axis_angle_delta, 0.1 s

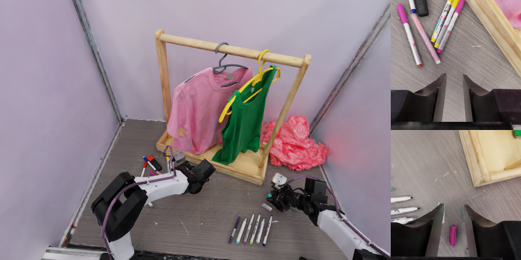R 283 -241 78, 54 63 -55, 82 -53 20, 31. L 338 135 78, 68 38 -63, 57 -82 12, 27. Camera -104 59 864, 68 4 -73, 7 -100 1

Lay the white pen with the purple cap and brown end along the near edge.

right gripper: 3.2
left position: 0.2 4.5 -1.0; rotation: 0.16 0.13 0.98 9.5; gripper: 2.8
